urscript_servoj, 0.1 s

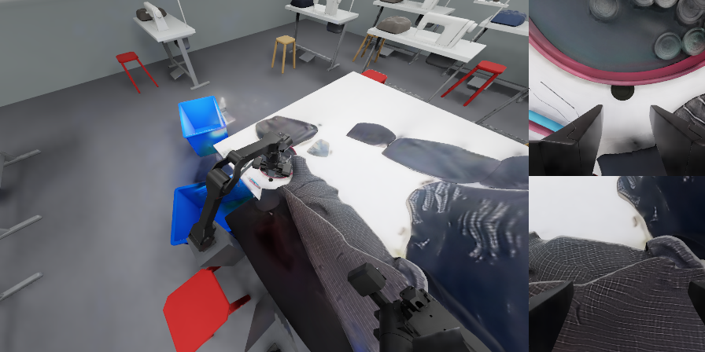R joints -1 70 75 -45 0 1, 351 -232 285, 77 -1 -64, -2 -100 -1, 86. L joints 8 128 110 -72 0 -26, 427 292 60, 0 0 -100, 56 -83 0, 34. Camera 149 -7 719, 32 41 -86, 78 -62 -1
servoj([-0.0112, 1.2145, 1.3012, -0.7816, 0.0014, 0.0188]) # right
rq_move(0) # right
servoj([0.1401, 2.2266, 1.9159, -1.2616, -0.0018, -0.4497]) # left
rq_move(154) # left

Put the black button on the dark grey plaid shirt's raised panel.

servoj([0.1385, 2.2500, 1.9421, -1.2859, -0.0016, -0.4648]) # left
